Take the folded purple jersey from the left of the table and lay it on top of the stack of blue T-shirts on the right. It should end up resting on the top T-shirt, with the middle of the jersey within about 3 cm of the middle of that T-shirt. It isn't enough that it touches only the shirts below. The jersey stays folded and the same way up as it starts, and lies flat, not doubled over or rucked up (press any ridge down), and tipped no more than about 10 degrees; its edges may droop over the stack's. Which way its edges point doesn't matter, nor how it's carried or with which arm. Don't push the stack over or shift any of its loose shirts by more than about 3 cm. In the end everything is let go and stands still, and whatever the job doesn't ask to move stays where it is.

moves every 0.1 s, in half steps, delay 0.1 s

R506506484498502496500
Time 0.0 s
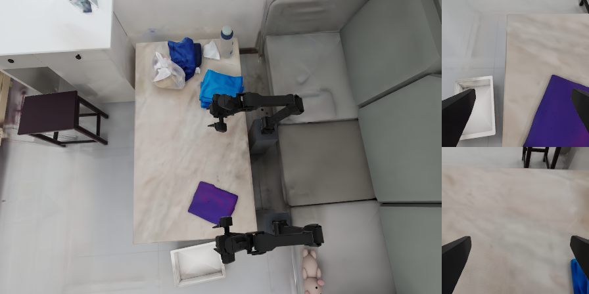C577 R487772353424564494491499600087 L495775209426567496494499600087

R512512468498504495500
R521522440496508491494
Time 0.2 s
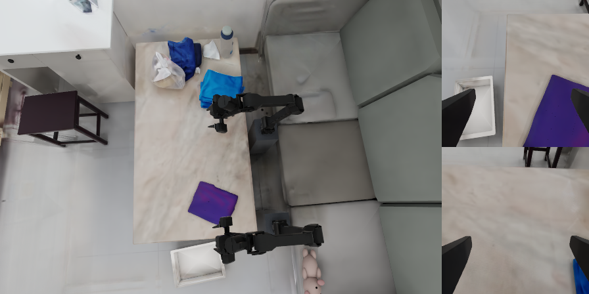C577 R488772351424565494491499600086 L495775209426567496494499600087

R527530424494512487494
R538540400492516482492
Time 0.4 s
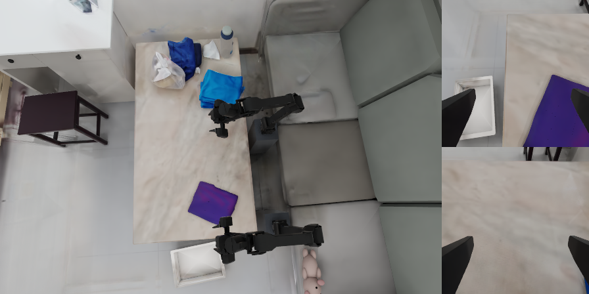C577 R490775344427568495494501600081 L495775209426567496494499600087

R544546388489518481500
R548548382486514478492
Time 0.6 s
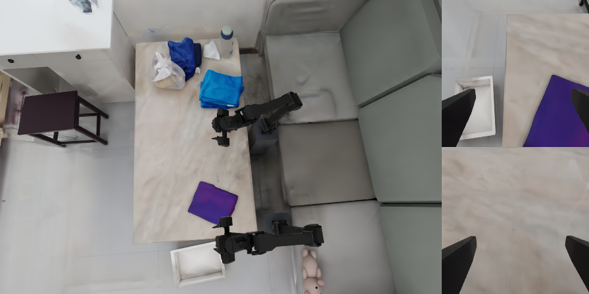C577 R494779333431572498500503600075 L495775209426567496494499600087

R548550382482512475500
R550550381483512472491
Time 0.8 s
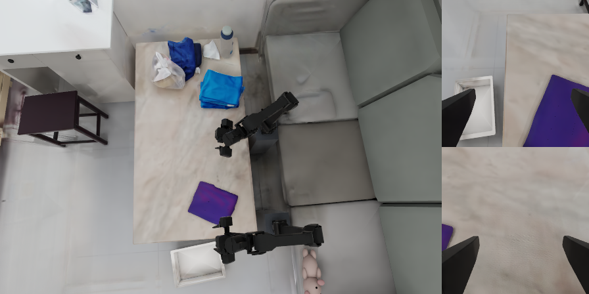C577 R499784322437577498506508600070 L495775209426567496494499600087

R550552383486514473500
R549552384489518476491
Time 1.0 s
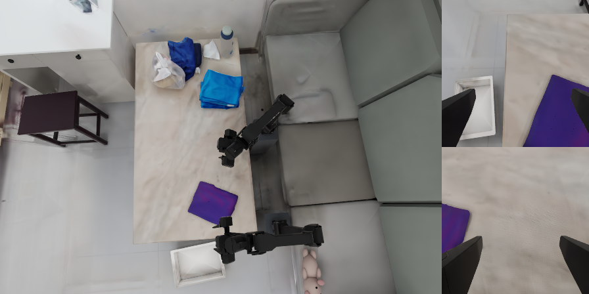C577 R505790307446584496513513598061 L495775209426567496494499600087

R548556382492520477500
R544560384494522481492
